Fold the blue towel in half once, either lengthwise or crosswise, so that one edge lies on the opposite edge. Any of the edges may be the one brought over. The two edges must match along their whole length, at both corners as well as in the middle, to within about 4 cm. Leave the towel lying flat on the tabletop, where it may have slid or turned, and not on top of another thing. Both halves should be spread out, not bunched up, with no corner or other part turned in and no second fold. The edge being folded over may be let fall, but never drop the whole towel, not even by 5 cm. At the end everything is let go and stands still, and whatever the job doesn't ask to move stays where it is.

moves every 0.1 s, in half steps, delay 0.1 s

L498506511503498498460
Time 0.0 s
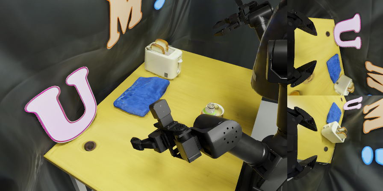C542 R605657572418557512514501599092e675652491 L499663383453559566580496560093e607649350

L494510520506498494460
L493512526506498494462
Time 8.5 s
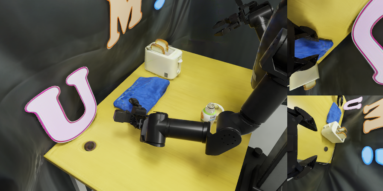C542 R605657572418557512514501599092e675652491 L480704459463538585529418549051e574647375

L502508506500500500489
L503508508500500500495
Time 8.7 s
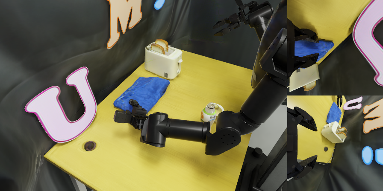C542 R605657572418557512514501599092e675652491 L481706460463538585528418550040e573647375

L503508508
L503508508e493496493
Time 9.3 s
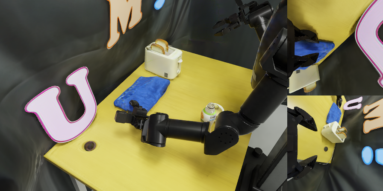C542 R605657572418557512514501599092e675652491 L481708462463538585528418550036e572646375

L502506506500500500492
L504504507
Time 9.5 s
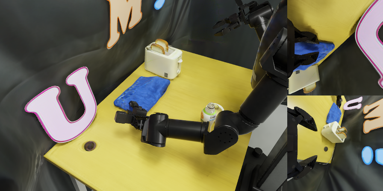C542 R605657572418557512514501599092e675652491 L481708462463538585528418550030e572646375

L502502503500500500473
L501502502500500500473
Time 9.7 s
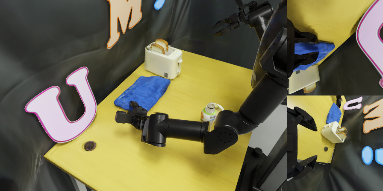C542 R605657572418557512514501599092e675652491 L481709462463538585528418549023e572646376

L501502502500500500482
L501500502500500500492e496496493
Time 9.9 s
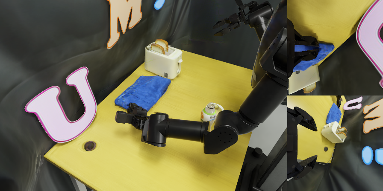C542 R605657572418557512514501599092e675652491 L481709462463538585528418550009e572646376

L500500500500502500492e495496492
L501504497498502501492
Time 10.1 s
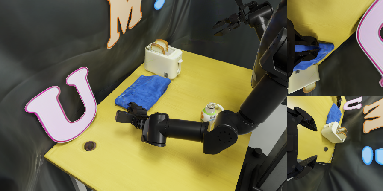C542 R605657572418557512514501599092e675652491 L481709463463538585528418549009e572646375

hold
hold
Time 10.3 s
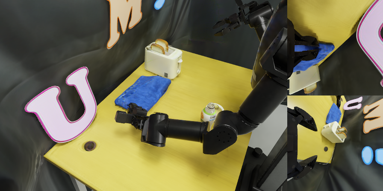C542 R605657572418557512514501599092e675652491 L481709463464538585529418550009e572646375

hold
hold
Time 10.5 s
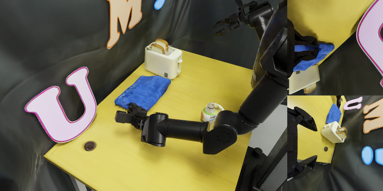C542 R605657572418557512514501599092e675652491 L481709463463538585529418549009e572646375

hold
hold
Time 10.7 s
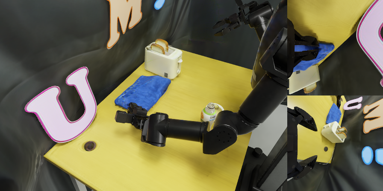C542 R605657572418557512514501599092e675652491 L481709463463538585529418549009e572646375

L495492489492500505492
L490484480482500509492
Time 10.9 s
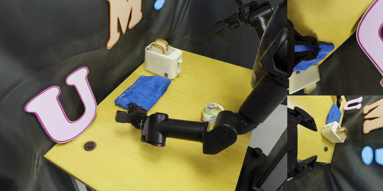C542 R605657572418557512514501599092e675652491 L481709463463538585529418549009e572646375

L485472474476500515492
L482464469471500518492
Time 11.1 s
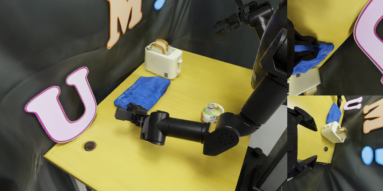C542 R605657572418557512514501599092e675652491 L480707460461544581532424557009e573646373

L485462469468500521492
L485460474468500521492
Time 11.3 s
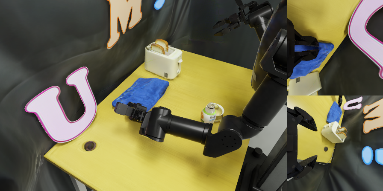C542 R605657572418557512514501599092e675652491 L478704457458551575536433565009e574647370

L490460480470502519492
L490458485470502519492
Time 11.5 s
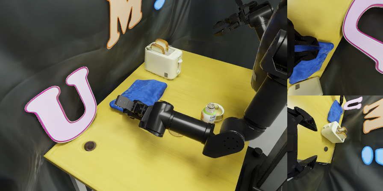C542 R605657572418557512514501599092e675652491 L477701454454556569540444573009e575647368

L494458490468502521492
L497456495468502521492
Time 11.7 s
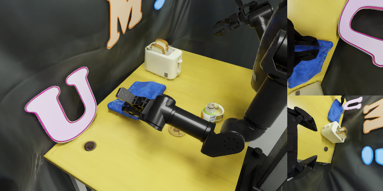C542 R605657572418557512514501599092e675652491 L475697452450561562544456578009e575646367

L499452498468502521492
L496446500468502521492
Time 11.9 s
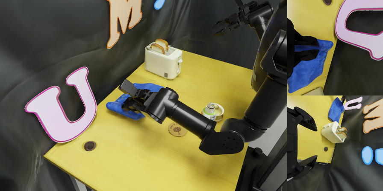C542 R605657572418557512514501599092e675652491 L475693450446565554547470583009e575646367

L495444503470502519492
L495446503471502521492
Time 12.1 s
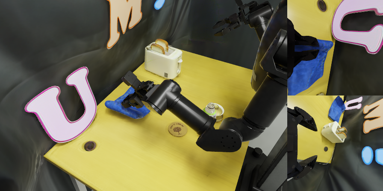C542 R605657572418557512514501599092e675652491 L475690450443567548548480585009e574646368

L498452504471502521492
L502458506470502519492
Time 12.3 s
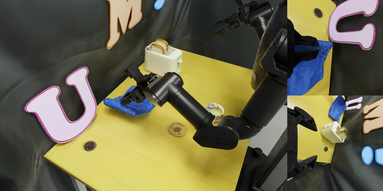C542 R605657572418557512514501599092e675652491 L474684449437567538549497587009e572645370

L504460514468502521492
L506460520468502521492
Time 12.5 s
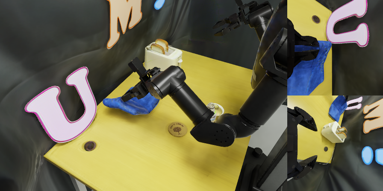C542 R605657572418557512514501599092e675652491 L474681448432567530549511587009e570645373

L513462532470502519492
L517462537470502519492
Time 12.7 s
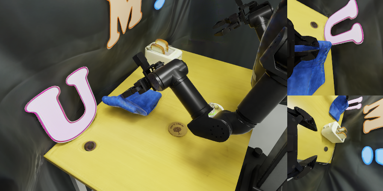C542 R605657572418557512514501599092e675652491 L475678449428566523548522585009e569644376

L519472540474504515492e479486537
L515480535479504511492e478484528
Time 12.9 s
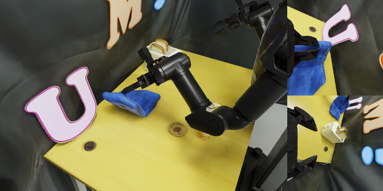C542 R605657572418557512514501599092e675652491 L476675451424563516546535582009e568644381

L509486525480502513492
L507492519487500509492
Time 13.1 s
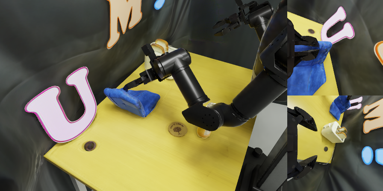C542 R605657572418557512514501599092e675652491 L478672455420560511544545577009e566642385

L513498525485502507492
L511496521481500512492e485486524
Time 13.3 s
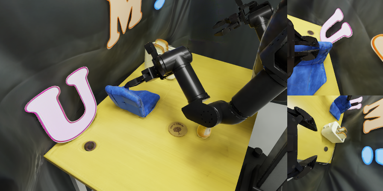C542 R605657572418557512514501599092e675652491 L479672457419558508543551575009e565642387

L518498531480502513492e484484527
L513500527477502512492
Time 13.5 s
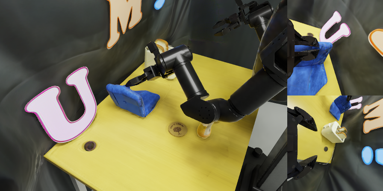C542 R605657572418557512514501599092e675652491 L480671460416555504541557571009e565641390

L513500527479500511492
L518500531480500510492
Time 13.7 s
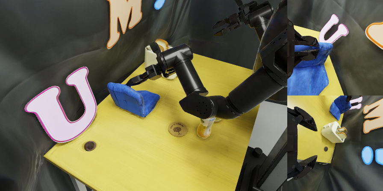C542 R605657572418557512514501599092e675652491 L481671462414551499538565566009e564640394

L512502523485502507492
L512502523492502505492e494488520
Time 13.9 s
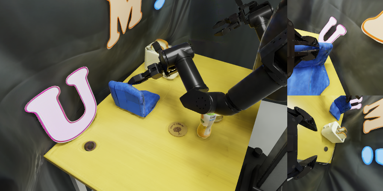C542 R605657572418557512514501599092e675652491 L483672464412548496535570562009e565639397

L511500521490500506492e495488522
L513502527490500506492
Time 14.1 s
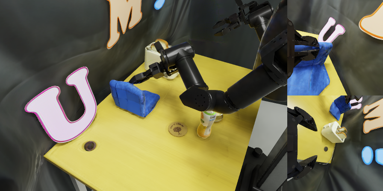C542 R605657572418557512514501599092e675652491 L484672466411546495534573559009e564638400

L515502531492500505492
L513502525491502504492
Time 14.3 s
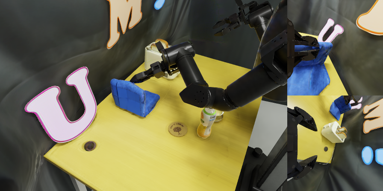C542 R605657572418557512514501599092e675652491 L485672469410544493532576557009e565637403

L513504525
L513506525
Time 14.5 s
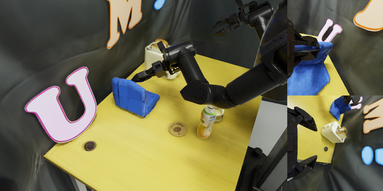C542 R605657572418557512514501599092e675652491 L487673471410543492532577555009e566637405

L515506526
L515506526
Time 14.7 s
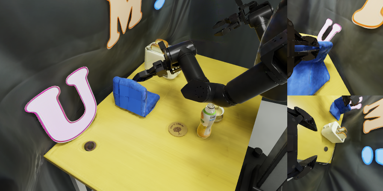C542 R605657572418557512514501599092e675652491 L488674473410542492532578554009e566637407

L512504523
L512508523
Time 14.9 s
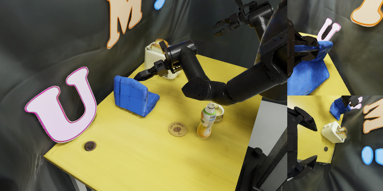C542 R605657572418557512514501599092e675652491 L490674476410542492532578554009e567636409

L511510524
L513512525
